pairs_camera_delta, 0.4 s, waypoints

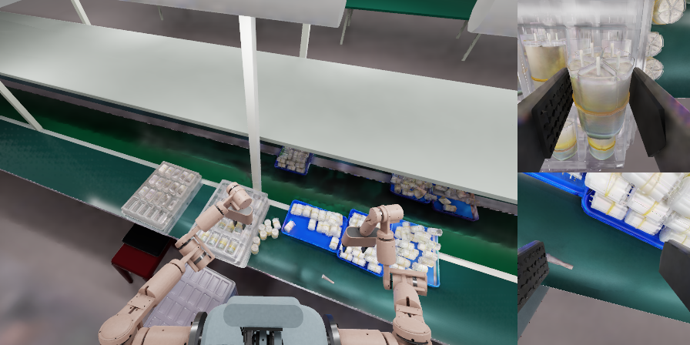R 452 369 1177, 4 64 77, 100 0 -5, 82. L -97 271 1263, 3 63 78, 93 27 -25, 39. Camera 1343, -3 -63 -77

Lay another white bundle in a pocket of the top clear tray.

R: position x=+0 y=+0 z=+0 | L: position x=+2 y=+17 z=+19 rotation rx=+0.3 ry=+0.2 rz=+0.2 grip=-10
